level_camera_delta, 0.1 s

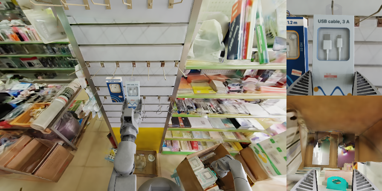R 630 1110 223, 23 97 5, 33 -3 -94, 69. L -66 435 443, 2 3 100, 100 0 -2, 82. Camera 1901, -1 66 75, 100 1 0

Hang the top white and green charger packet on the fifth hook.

R500505499500499499499 L497500525509500500497
